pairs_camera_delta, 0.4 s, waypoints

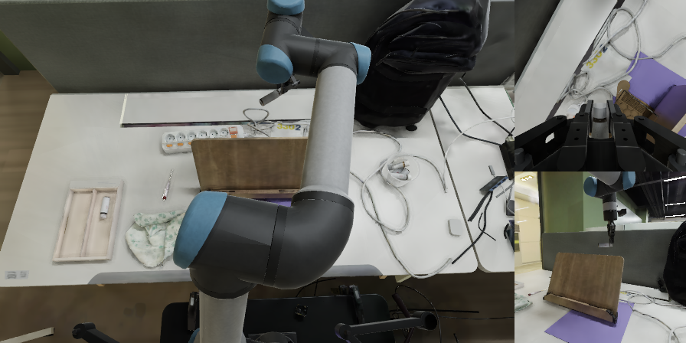R 74 -255 876, 5 34 94, 56 77 -31, 16. Camera 1021, 0 -41 -91

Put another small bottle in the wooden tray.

position x=-233 y=+22 z=-7 rotation rx=-0.7 ry=-7.4 rz=-16.1 grip=-16
